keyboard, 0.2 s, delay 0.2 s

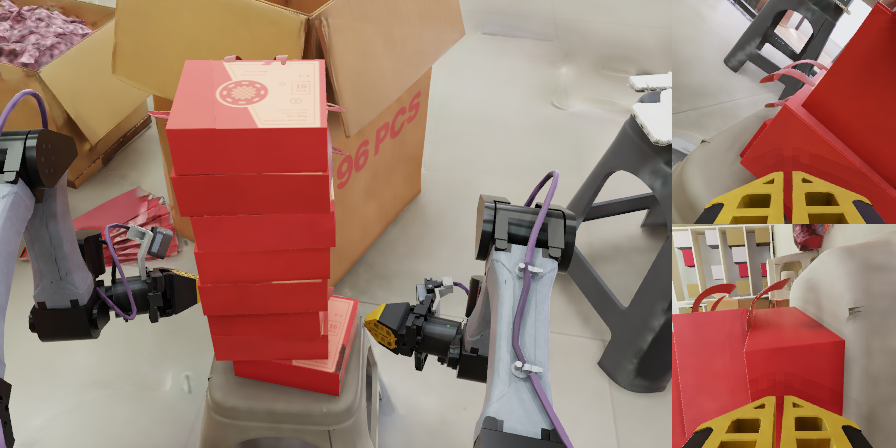R 62 772 620, -92 13 38, 11 99 -9, 0. L -193 721 645, 93 16 34, 37 -55 -75, 0. Camera 618, 0 68 74, 100 -1 0

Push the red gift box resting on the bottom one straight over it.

R> a1 L> d1
